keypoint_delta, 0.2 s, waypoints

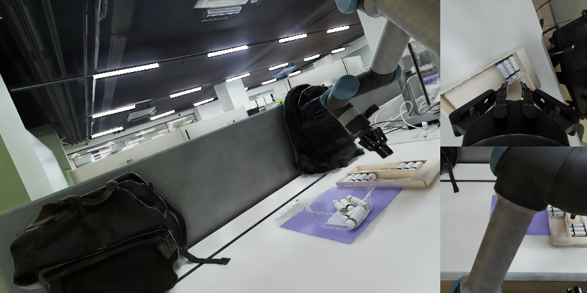R 524 284 844, 22 89 -39, 2 -40 -92, 28. Camera 381, -2 5 100, 93 37 0

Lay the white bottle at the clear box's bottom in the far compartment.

R499493502525493496476508504
